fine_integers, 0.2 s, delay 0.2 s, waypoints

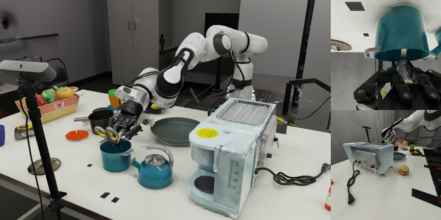R 913 -248 101, 84 1 -54, -2 100 -1, 28. Camera 1616 296 555, -84 -41 -36, -44 90 0
91329,-24794,10089,-241,21454,53,2821

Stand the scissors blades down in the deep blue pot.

91393,-24891,9945,-311,21360,-66,4220
